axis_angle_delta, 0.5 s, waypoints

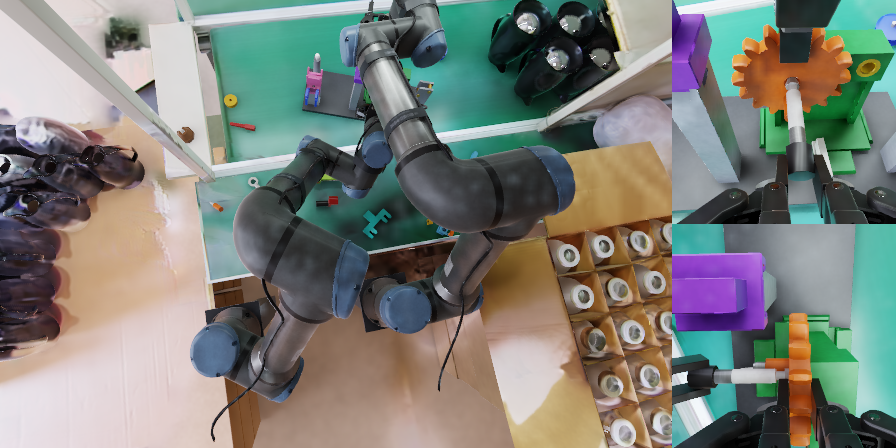R 686 -336 152, 0 0 -100, 95 -32 0, 15. L 601 -309 109, 71 -29 -64, -35 -94 3, 19. Camera 140 -14 994, 13 -11 -99, -18 -98 8

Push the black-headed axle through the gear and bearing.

right position: 0.0 0.0 0.0; rotation: -1.00 0.10 0.00 0.1; gripper: 0.0
left position: 0.5 -0.2 0.0; rotation: -0.16 -0.81 0.57 1.8; gripper: 0.0
